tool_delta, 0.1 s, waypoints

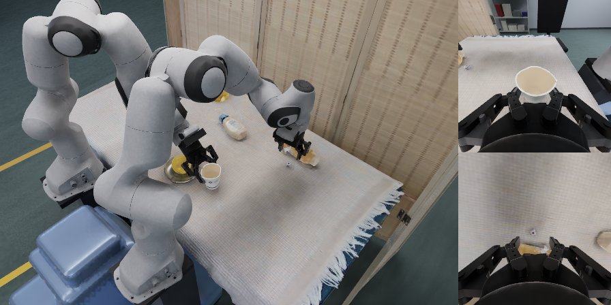R 233 975 891, 0 100 5, -82 -3 58, 68. L -72 986 788, 55 60 -58, -72 -1 -69, 64. Camera 1057, 0 74 67, 100 0 0

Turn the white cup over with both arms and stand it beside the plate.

R499497511502505497501 L489491518501503501499
